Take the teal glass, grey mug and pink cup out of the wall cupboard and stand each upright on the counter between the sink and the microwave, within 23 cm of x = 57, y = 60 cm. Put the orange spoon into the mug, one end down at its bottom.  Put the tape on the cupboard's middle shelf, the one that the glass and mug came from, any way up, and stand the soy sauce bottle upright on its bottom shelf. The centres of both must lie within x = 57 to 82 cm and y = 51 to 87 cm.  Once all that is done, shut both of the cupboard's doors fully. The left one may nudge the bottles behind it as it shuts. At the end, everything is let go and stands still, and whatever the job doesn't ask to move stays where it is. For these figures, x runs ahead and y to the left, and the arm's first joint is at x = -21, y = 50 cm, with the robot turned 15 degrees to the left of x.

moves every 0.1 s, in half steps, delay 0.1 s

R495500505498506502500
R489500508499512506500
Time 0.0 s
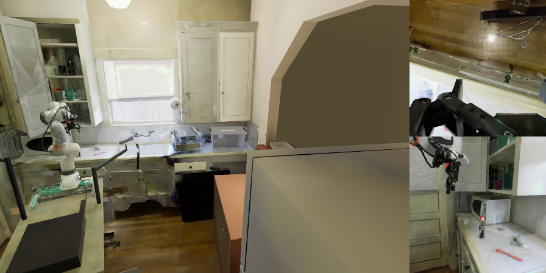C518 R147680817531595489410525465091e174604716

R481502518498526511500
R473500528497536517500
R466498537496546521500
R463498544494550523500
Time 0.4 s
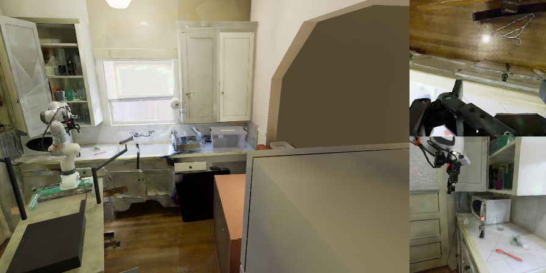C518 R145681818525596486406521475091e174603718

R462496546494552523500
R460496546494554523500
R458494547494554523500
R458494547494554523500
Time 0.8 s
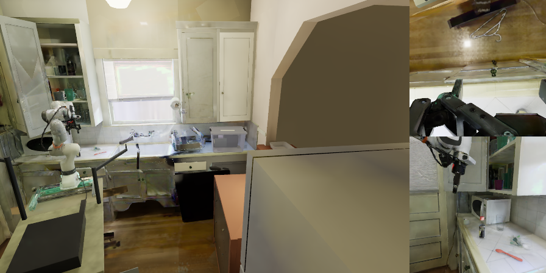C518 R140681823507597478400508501091e172603725

R456492549494554523500
R457492551494554523500
R456490555494554523500
R454488558494554523500
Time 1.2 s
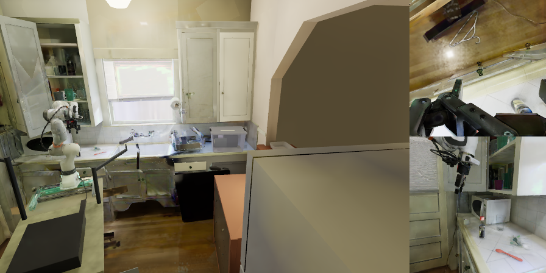C518 R134681828492597476403498523091e171603730

R452484560494554522500
R453482562494554522500
R451478564494554522500
R450478569492554522500
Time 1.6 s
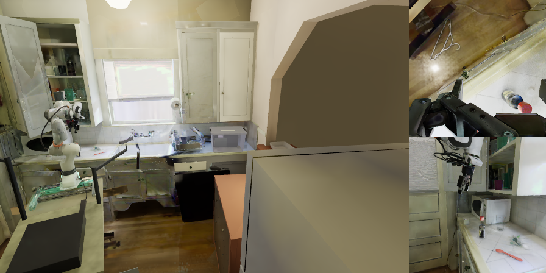C518 R127680837474594479414488550091e171604735

R450474570492554522500
R449474573492552522500
R449472577490552522500
R447470577490552522500
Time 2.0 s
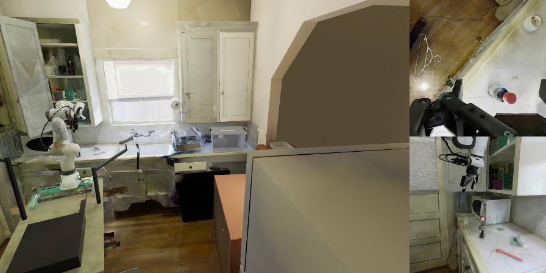C518 R121678844461591484429482568091e170604738

R448468579490554524500
R448468581490554524500
R450466579490554524500
R452466578490552522500
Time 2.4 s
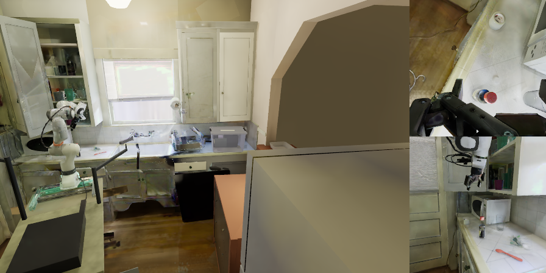C518 R113674855448585492451477584091e170605742

R454466578490552522500
R451466576490552524500
R449466575490552524500
R449466573488552525500
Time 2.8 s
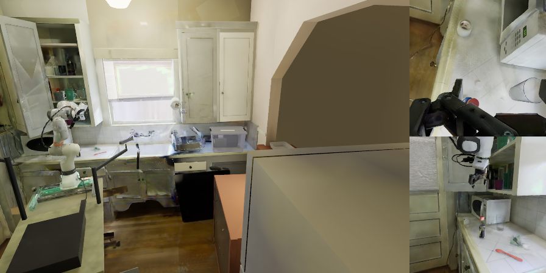C518 R107670867437577506479476595091e169606745

R450466570488552525500
R453466572491550526500
R457468571491550526500
R458468569491550526500
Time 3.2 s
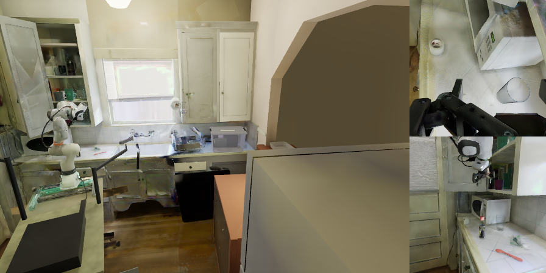C518 R102666875432571518503478597091e168606746

R462470566491552526500
R463470564491552526500
R465470564491552528500
R467472561491550528500
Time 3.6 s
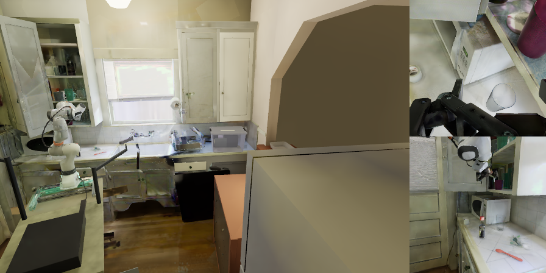C518 R097662885430564534529482594091e166607747

R468472559491550528500
R470474555491546526500
R474478546492536522500
R477480541494530520500
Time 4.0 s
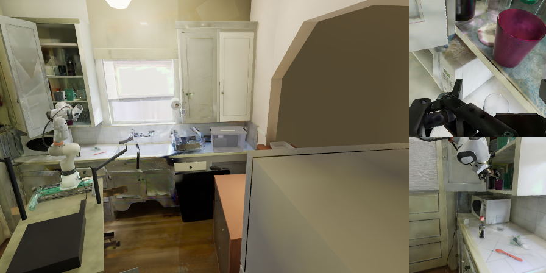C518 R094659893433557548552489585091e164607749

R481480540495526517500
R483480538497524515500
R482480534497522515500
R481482530496518513500
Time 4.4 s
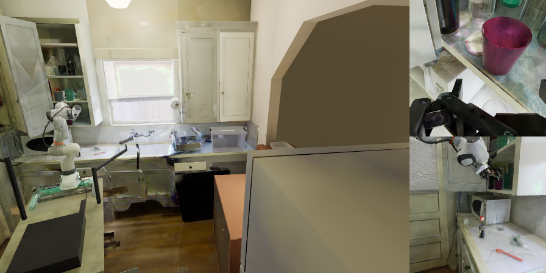C518 R092657897437554556563494577091e163608751

R481484528496516513500
R483484528496516513500
R485484527498516513500
R486486523498512511500
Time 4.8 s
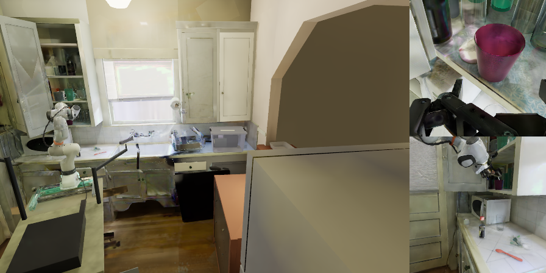C518 R091656900438552559568497574091e162609752

R487488517498508509500
R488490514497506507500
R490490512499506506500
R492490510499504504500
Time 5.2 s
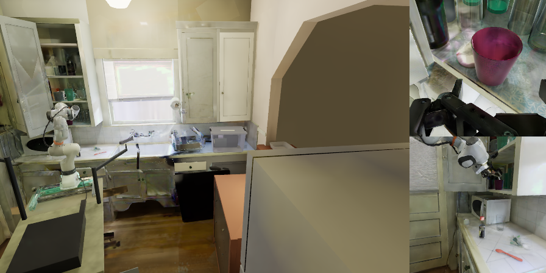C518 R090656901439551560570499572091e161609753

R492492510499504504500
R491492508
R495496507
R497498505
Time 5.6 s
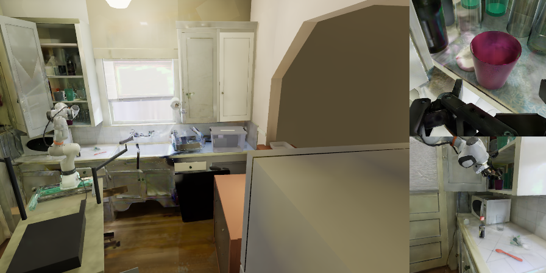C518 R089655902439550561571500571091e161609753

hold
hold
hold
hold
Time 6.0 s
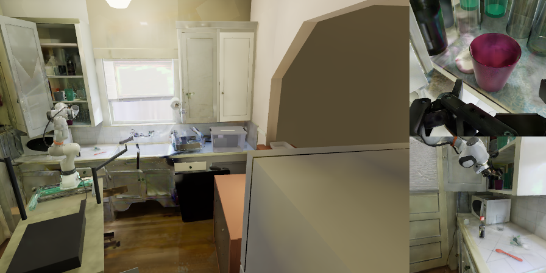C518 R089655902439550561571501570091e160610754

hold
R493510507
R483520517
R469534532
R458544547
R455546551
R455540553
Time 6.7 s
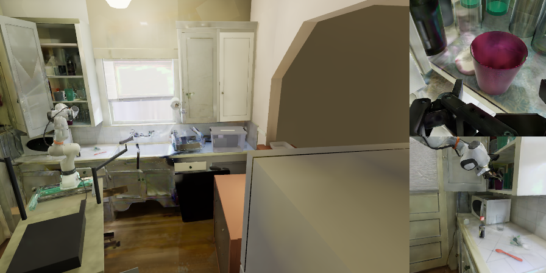C518 R084660906439551561571501570091e158612759

R469526540
R472518536
R477512531
R479510528
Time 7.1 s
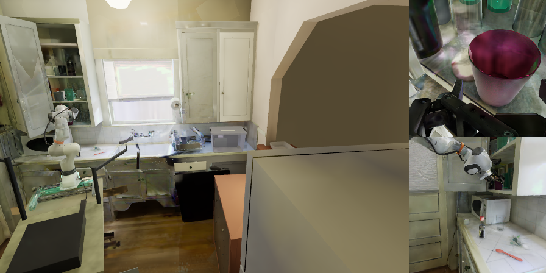C518 R080664911439551561571500571091e155616765

R480510524
R484510521
R485508519
R485508519
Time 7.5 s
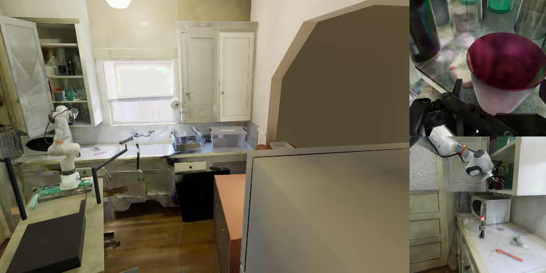C518 R077666914439551561571500571091e153619768

R485508519
R487508517
R490506514
R496502509
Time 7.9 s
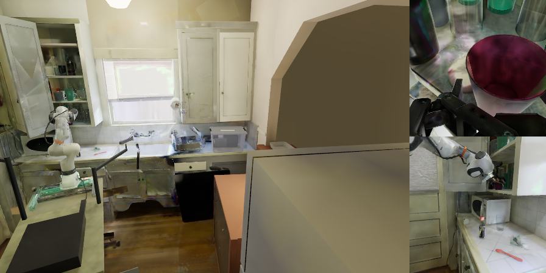C518 R075667915439551561571501571091e152620770

R499500506
R501498504
hold
hold
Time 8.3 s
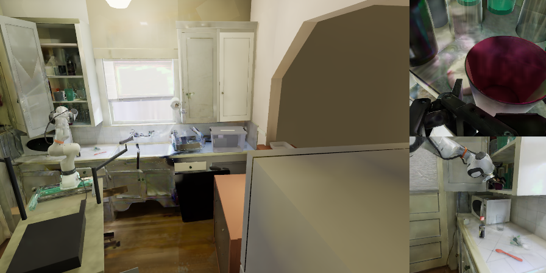C518 R075668916439550561571500571091e152621771

hold
hold
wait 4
R500500502500500500460
R500500500500500500460
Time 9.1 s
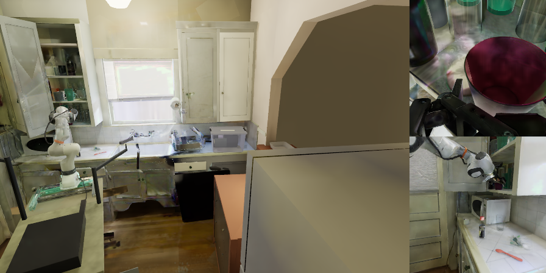C518 R075668916439550561571500571089e152621771

R500500500500500500460
R500500500500500500460
R500500500500500500460
R500500500500500500460
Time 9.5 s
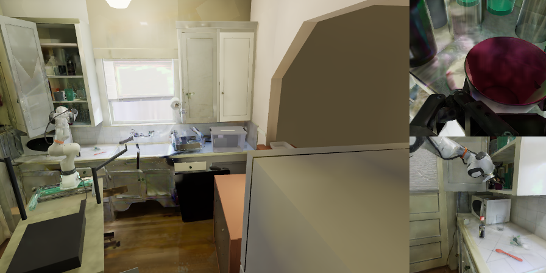C518 R075667917439550561571500570072e152621771

R503486495500500500460
R507470493
R523462473
R540460452
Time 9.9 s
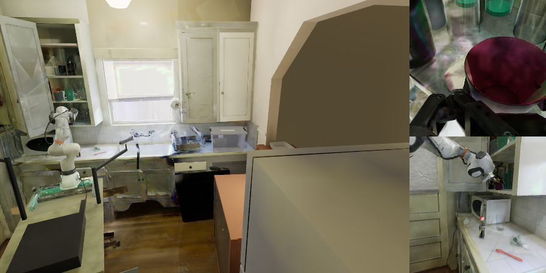C518 R076666917440550562572500570072e152620770

R558468428
R572478409
R580488397
R583498391498494498490
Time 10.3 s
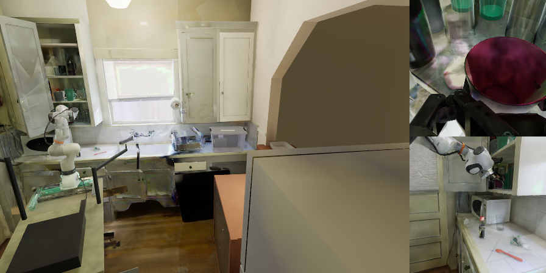C518 R083661912441549564573500568072e156616764

R582506387498492498490
R571510393500490498490
R568528399500490498490
R566544406500492498490
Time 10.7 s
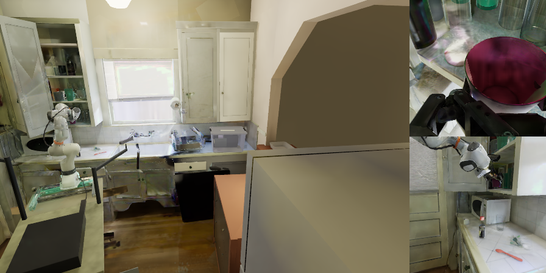C518 R094661903440550563573501568072e161610755

R552544421500492498490
R550556433500494498490
R548564444502494498490
R551574450502494500490
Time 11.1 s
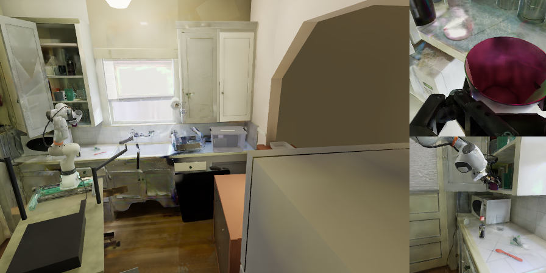C518 R102670897441551563573501568072e163608750

R541556458502494500490
R538556462502494500490
R536558467504494499490
R539570468504496501490
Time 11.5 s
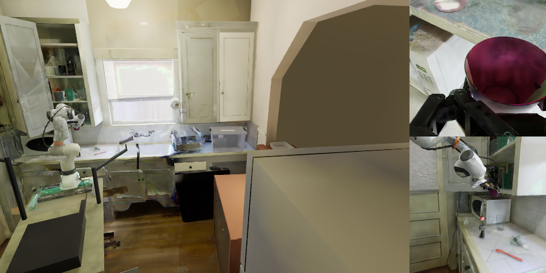C518 R108680894442552563574501568072e164608750

R532556474504496501490
R533562480504496501490
R532566484504496499490
R536578487504496499490
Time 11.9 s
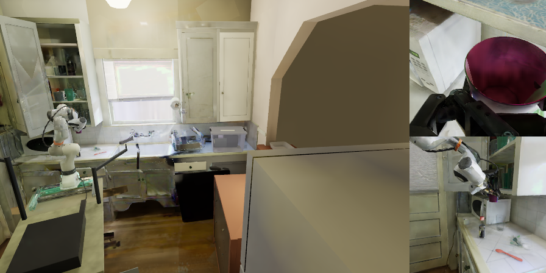C518 R113690893442552563574501567072e165608752

R528562489504496499490
R527564493504496501490
R528568497504496501490
R532578498506496501490
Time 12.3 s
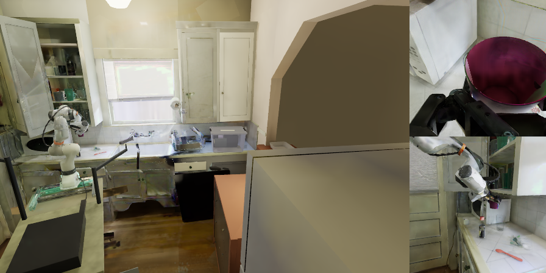C518 R118699893443552563575501567072e165610755

R526560497506496501490
R527564501506496501490
R525566505506496501490
R528574509506498501490
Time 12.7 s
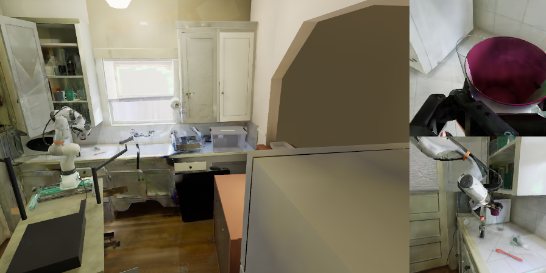C518 R122710894443552563574501567072e165612760

R522556508506498501490
R523560516507498503490
R523562522507498503490
R526572528507498503490
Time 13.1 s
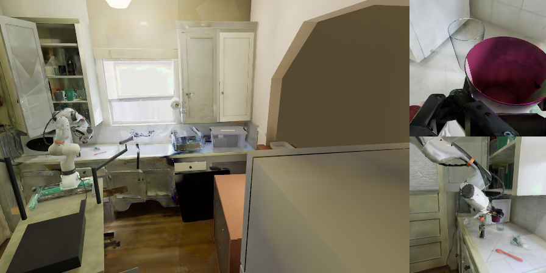C518 R126721895443553563574502567072e165615766

R521556525506498501490
R519560527508500500490
R519564527508500500490
R520570529509500502490
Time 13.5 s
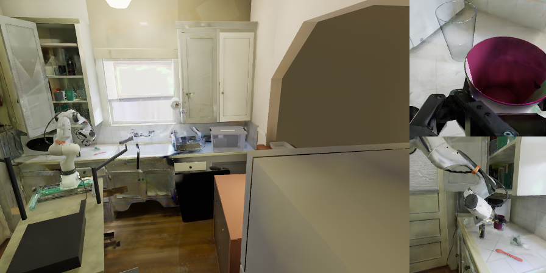C518 R130731897443553562574502567072e165620773

R519580527509498502490
R519580525509498502490
R512560520508500500490
R507550517508500500490
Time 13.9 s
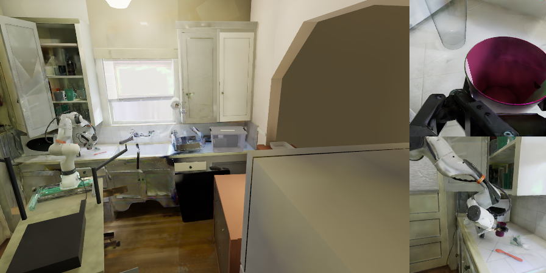C518 R133744900442553562574502567072e165626780

R501538514508500500490
R500532510509500502490
R501528508509500502490
R503516507509500502490
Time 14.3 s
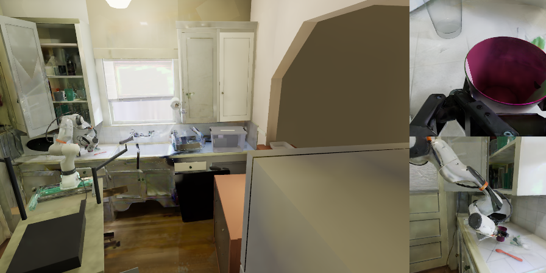C518 R133751901442553562574502567072e164631785

R503512507508500500490
R501508506508500500490
R501508504506500501490
R501510504507500503490
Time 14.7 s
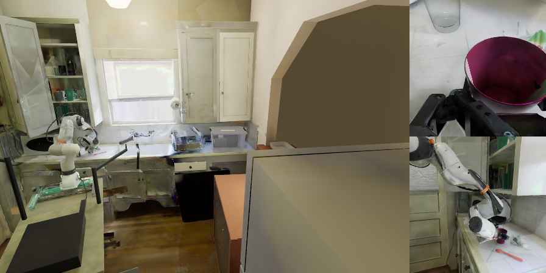C518 R134755901442553562574502567072e164633787

R499510504507500503490
R501510504509500502490
R501504504508500500490
R501500504508500500490
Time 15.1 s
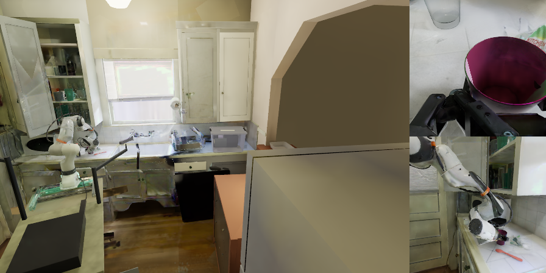C518 R133757901442553562574502567072e164634788

R502500502506500501490
R502500500506502501490
R502500500506502501490
R502500500506500501490
hold
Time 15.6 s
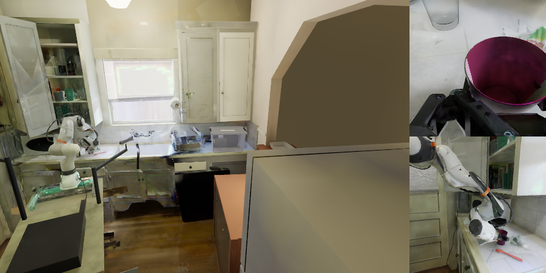C518 R133757902442552563574501567072e164635788

hold
R501500496
R499500494
R499500494
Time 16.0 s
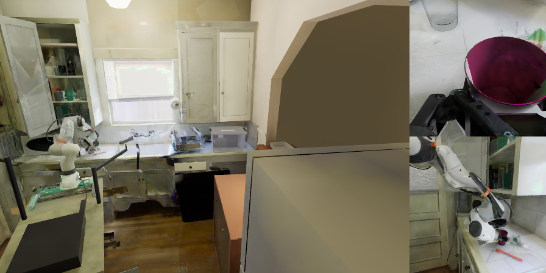C518 R134757903442550564574500567072e165635789

R499500494500500500519
R499500494500500500519
R499500494498500500519
R497498496498500500513
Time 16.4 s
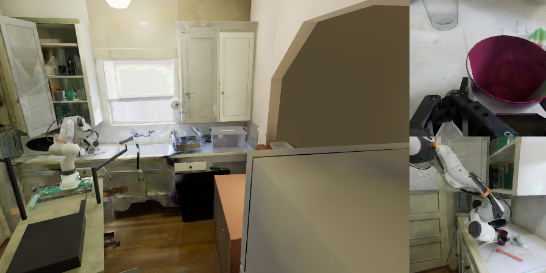C518 R134758902442550564574500567082e165635789

R498494500
R498492502
R500492502
R500492502
R500492502
R500492502
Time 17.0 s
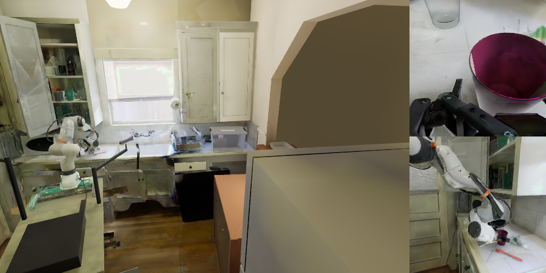C518 R134758901442550564574500567091e165635789

R500494502
hold
hold
hold
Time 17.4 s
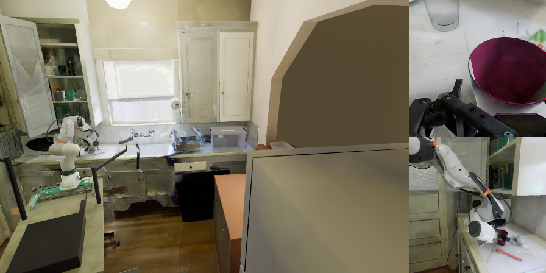C518 R134757902442550564574500567091e165635788

hold
hold
hold
R510494488
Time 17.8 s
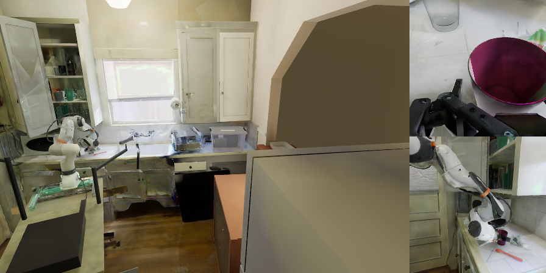C518 R134757902442550564574501567091e165634788

R520484478
R537470456
R548456440
R542458441
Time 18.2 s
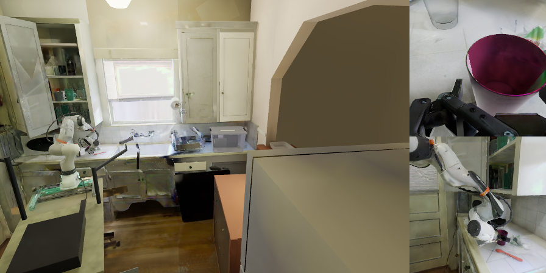C518 R138755899443552564574500567091e167632786

R529460425
R516466412502494502500
R504476424502492502500
R491480418504488501500
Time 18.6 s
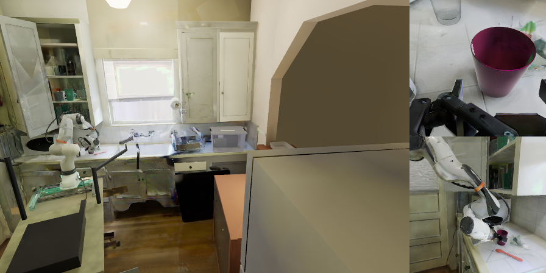C518 R142751890443553563575502567091e169625780

R480482414507486503500
R473484411509486502500
R464472409509482502500
R457458412511480504500
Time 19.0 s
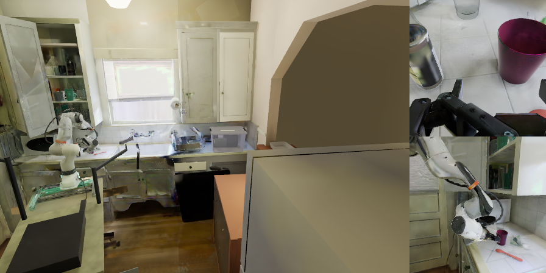C518 R139751880440553560572503570091e169621775

R452448418511480504500
R452448428511482502500
R454454438508484500500
R458460449508486500500
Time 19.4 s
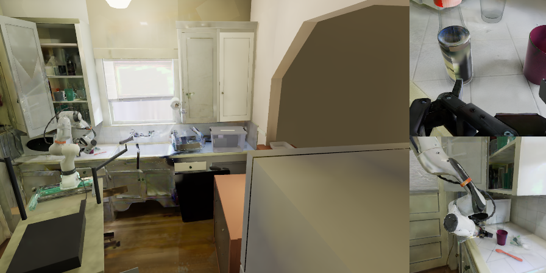C518 R133745869434551555565502576091e169616768

R464468458506488501500
R471474465506492501500
R479480475506494501500
R482484479504496501500
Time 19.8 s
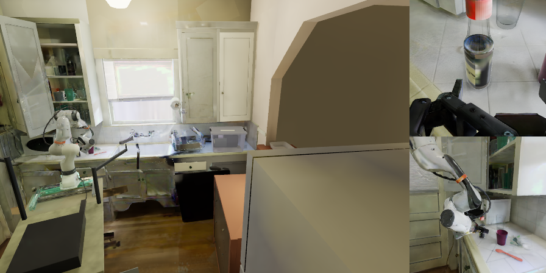C518 R129742864432550553562502578091e169614764

R481486483
R479488484504496499500
R479488484
R479488486
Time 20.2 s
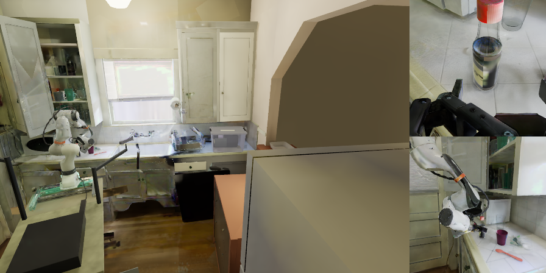C518 R126741862431550552561502579091e168613762

R484490489
R488490492
R493492495
R495492497
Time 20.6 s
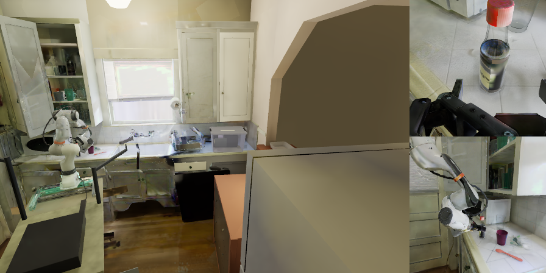C518 R125741861430550551560502580091e168612762

R498492498
R496494499
R498494498
R498496500
hold
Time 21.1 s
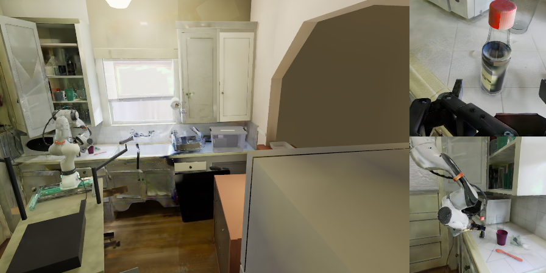C518 R124740861431550552561501580091e168612761

hold
R504500501
R504502501
hold
